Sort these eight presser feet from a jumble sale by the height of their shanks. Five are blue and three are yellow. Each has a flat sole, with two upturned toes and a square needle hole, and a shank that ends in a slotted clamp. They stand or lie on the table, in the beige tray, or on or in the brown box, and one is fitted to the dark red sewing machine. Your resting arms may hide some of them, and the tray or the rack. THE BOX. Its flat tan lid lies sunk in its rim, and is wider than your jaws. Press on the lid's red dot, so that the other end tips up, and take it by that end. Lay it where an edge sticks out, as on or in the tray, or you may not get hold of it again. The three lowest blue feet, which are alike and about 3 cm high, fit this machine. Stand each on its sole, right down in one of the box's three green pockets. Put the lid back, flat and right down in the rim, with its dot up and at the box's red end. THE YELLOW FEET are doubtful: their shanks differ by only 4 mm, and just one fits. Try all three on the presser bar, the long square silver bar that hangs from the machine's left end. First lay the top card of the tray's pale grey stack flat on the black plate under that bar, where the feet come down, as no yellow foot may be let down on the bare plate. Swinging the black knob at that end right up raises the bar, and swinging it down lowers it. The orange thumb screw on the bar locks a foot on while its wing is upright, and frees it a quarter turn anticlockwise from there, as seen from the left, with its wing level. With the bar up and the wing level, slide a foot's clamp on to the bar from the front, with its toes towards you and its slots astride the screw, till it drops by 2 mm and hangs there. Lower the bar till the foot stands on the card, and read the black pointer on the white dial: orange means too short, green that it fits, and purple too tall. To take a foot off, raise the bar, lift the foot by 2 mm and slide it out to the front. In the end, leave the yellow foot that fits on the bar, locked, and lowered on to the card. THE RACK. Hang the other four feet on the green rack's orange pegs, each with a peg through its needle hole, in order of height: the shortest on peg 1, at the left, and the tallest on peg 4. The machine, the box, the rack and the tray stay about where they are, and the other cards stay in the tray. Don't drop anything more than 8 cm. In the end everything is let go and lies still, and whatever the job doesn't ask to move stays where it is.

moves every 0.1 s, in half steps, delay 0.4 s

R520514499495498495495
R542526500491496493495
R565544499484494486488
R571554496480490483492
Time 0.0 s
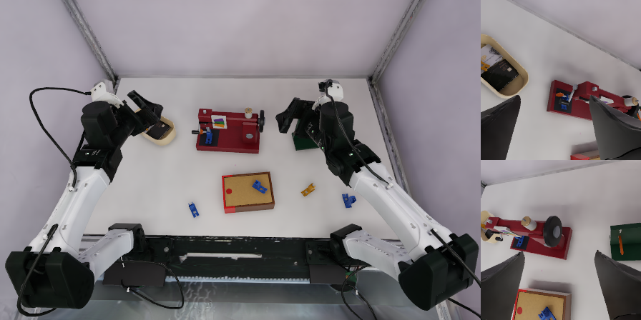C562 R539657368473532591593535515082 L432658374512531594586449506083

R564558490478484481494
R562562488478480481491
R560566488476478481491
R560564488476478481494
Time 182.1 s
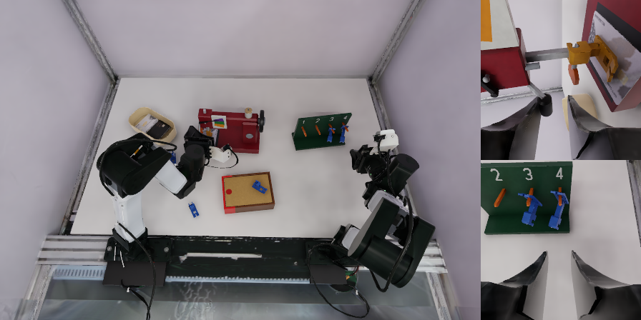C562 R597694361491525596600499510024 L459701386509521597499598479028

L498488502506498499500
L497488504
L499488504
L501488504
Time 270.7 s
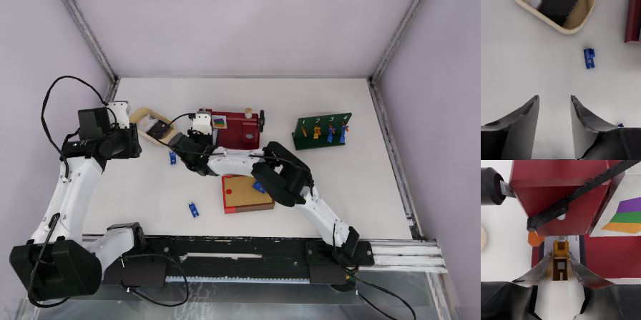C562 R470704383509533594600500490014 L416680356502575566600499498035

R502506500
R502506500
R500506500
R500506500
R518494488501494494490
R537484479505488491490
R555466467510482487490
R551430469517478490490
R538410473523476495490
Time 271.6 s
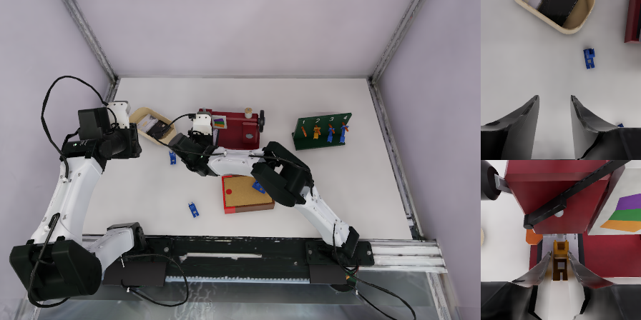C562 R471705383510534594600498491014 L416680356502575566600499498035

R538408475527474496490
R540420473525474491490
R542430471524472489490
R542430471524470487490
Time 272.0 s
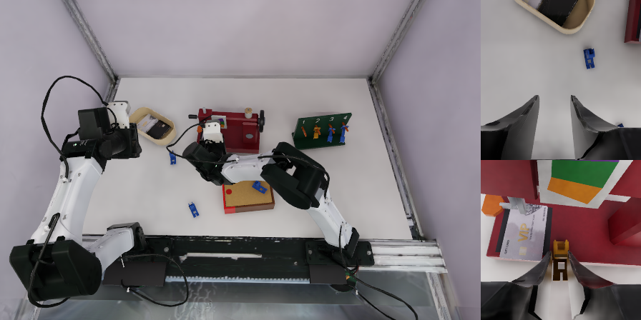C562 R484704376506533594599485499014 L416680356502575566600499498035

R544428472526470487490
R542432475526470487490
R543434478526470485490
R547436478526468483490
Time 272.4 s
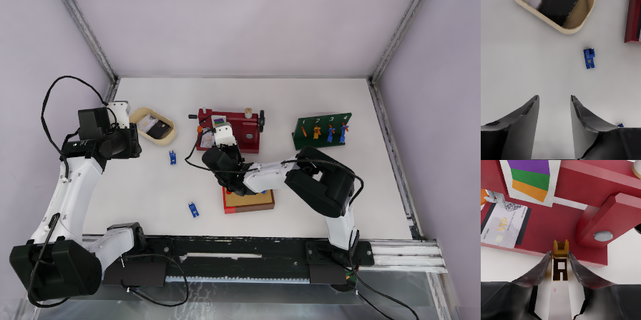C562 R495697370498526597597476509014 L416680356502575566600499498035

R541444483524470485490
R546442486526470483490
R549444484529466482490
R536456487524470483490
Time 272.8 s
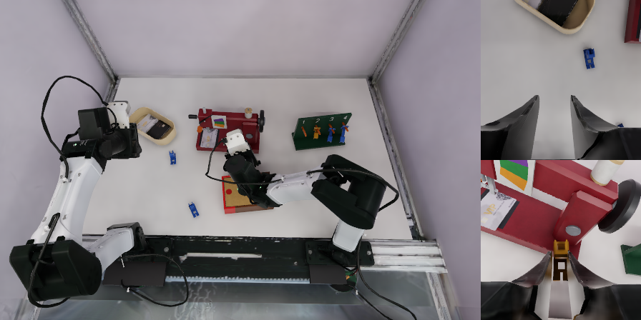C562 R505691363486519597592465520014 L416680356502575566600499498035

R540454487527468481490
R540454487529464480490
R555462483532458474490
R559462484534456470490
